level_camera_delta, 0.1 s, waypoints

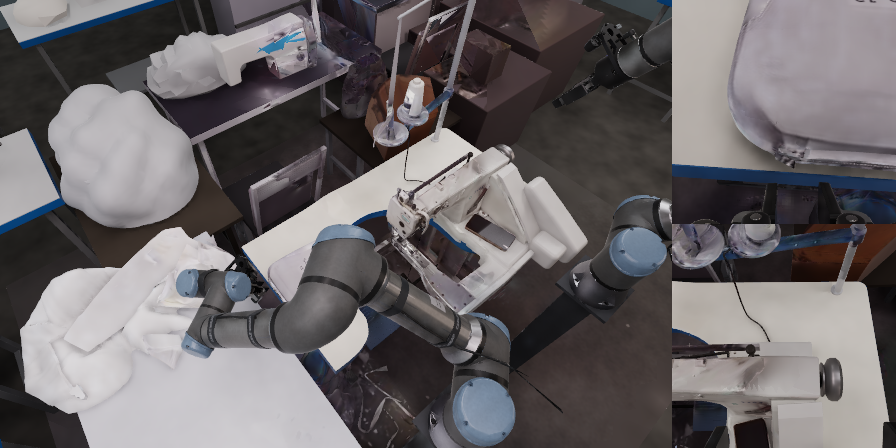R 594 638 859, -31 86 41, 79 -1 62, 87. L -254 1160 575, 46 81 36, 65 -3 -76, 27. Camera 1201, -1 81 58, 100 1 0

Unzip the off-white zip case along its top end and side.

L500503503501502502499
